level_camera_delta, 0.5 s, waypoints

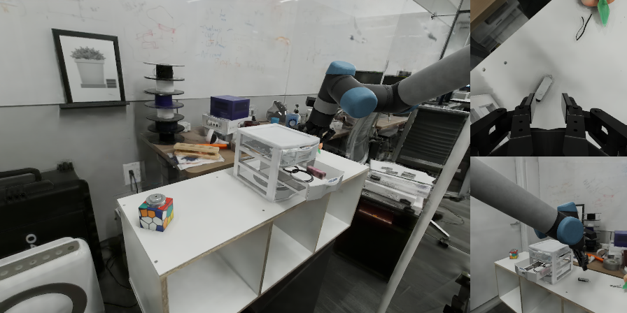R 299 275 809, -6 95 30, 100 7 -3, 34. Camera 375, 3 39 92, 100 -7 0

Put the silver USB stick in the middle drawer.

R476542506464549501499
